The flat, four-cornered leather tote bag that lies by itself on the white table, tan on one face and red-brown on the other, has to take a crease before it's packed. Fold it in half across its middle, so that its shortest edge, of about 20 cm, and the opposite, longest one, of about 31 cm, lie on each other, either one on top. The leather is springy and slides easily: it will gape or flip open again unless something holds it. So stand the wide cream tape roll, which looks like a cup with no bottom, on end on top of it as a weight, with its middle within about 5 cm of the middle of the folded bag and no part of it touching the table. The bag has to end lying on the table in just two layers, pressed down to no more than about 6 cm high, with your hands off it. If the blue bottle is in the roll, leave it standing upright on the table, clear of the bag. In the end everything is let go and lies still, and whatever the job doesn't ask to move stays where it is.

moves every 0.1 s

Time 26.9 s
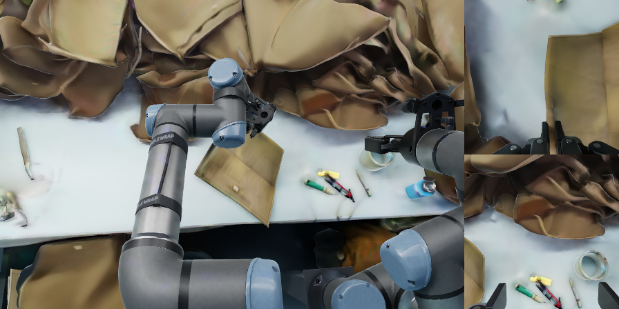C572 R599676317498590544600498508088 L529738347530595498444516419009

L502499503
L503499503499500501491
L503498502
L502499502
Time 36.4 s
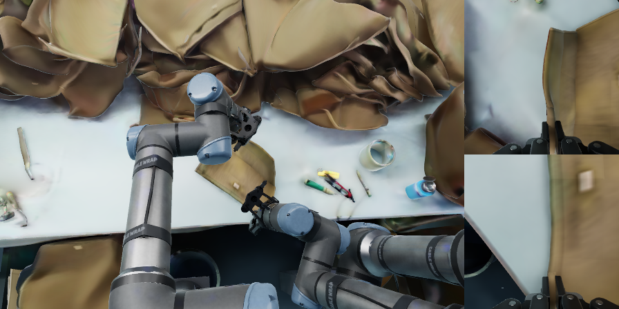C572 R532771284479596516560500580009 L519736339532595501443520420009

L482503482502500498491
L482503482502500498491
L485502485
L485504485502500499491
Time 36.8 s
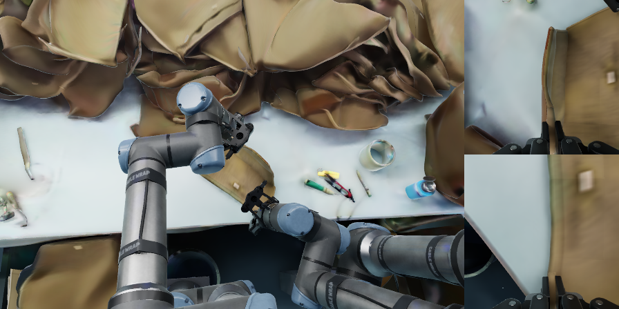C572 R532771284479596516560500580009 L515736335534594503444523421009

L486506485502500499491
L485508484502501499491
L485509483502501498491
L485509483502501498491
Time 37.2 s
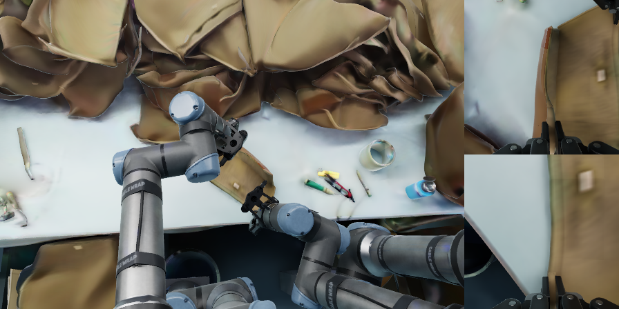C572 R532771284479596516560500580009 L511738331535594504444525421009

L485510483502500498491
L485510483503500498491
L486509485
L487510485
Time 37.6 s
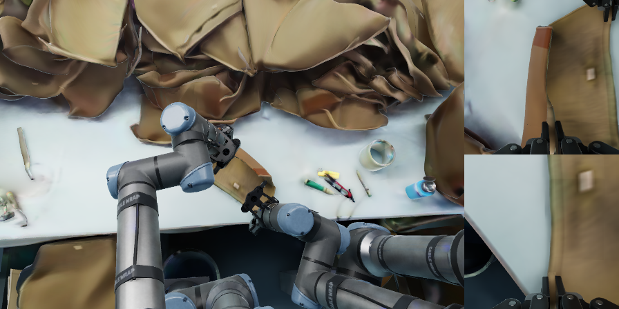C572 R532771284479596516560500580009 L508740327536593506444527422009

L488512485502500499491
L488514485502501498491
L488515485
L488516485502501498491
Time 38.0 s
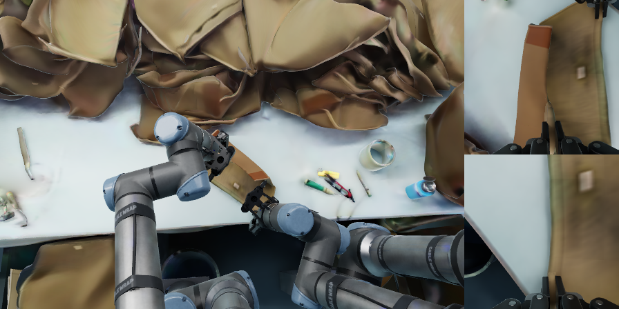C572 R532771284479596516560500580009 L505743324538592508444529423009

L488516485
L488516485502500498491
L489514487
L490516487502500498491
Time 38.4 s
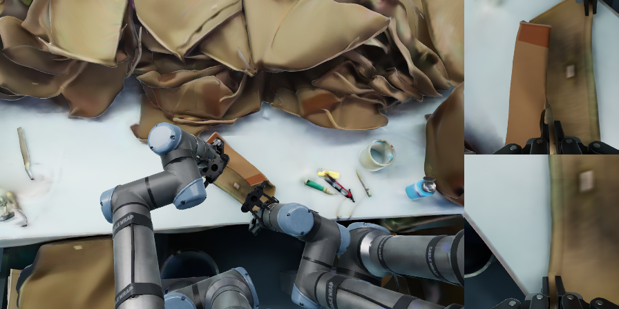C572 R532771284479596516560500580009 L502746320539592509444531423009

L491517488
L492519488503500498491
L492520488503501498491
L492520488503501498491
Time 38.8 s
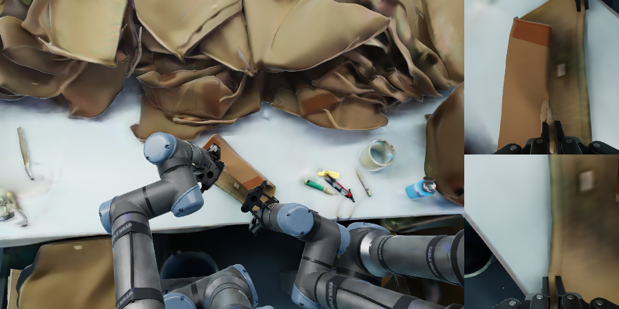C572 R532771284479596516560500580009 L500751318540591511444534424009

L492521488
L492520488
L493518490502500499491
L494518491
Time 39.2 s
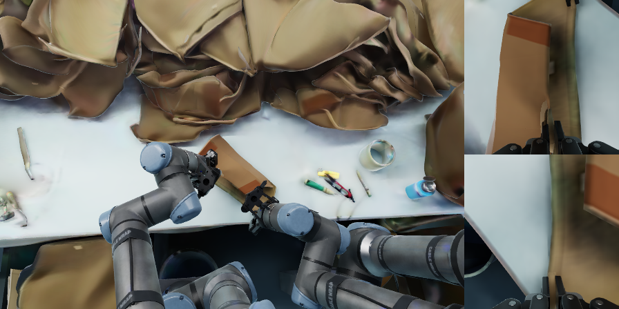C572 R532771284479596516560500580009 L498755315541590512444536425009

L494517492502500498491
L495517493
L496516494
L496515494
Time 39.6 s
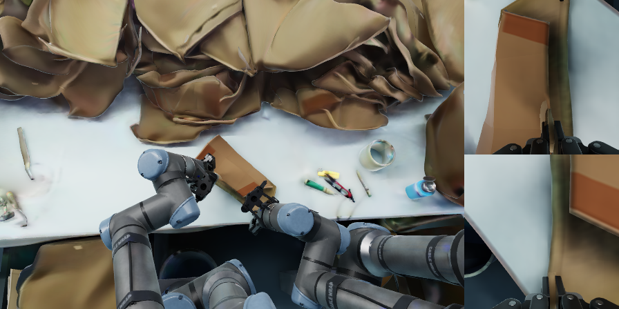C572 R532771284479596516560500580009 L497759314542590514445537426009

L497513495
L497512495501500499491
L497511496
L498510496
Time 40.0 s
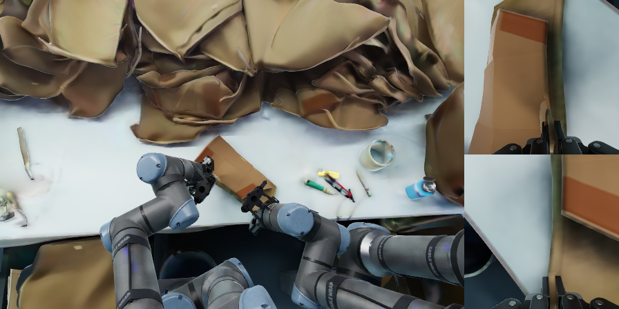C572 R532771284479596516560500580009 L496762313543589514445538426009

L498509496
L498508497
L499508497500501499491
L499507497
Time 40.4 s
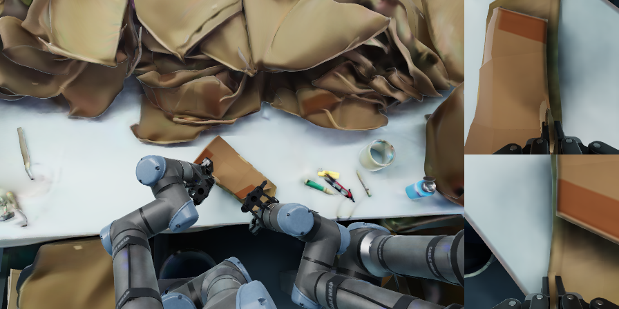C572 R532771284479596516560500580009 L495763312543589515445539426009

L499507497
L499506497
L499506498
L499505498501500499491
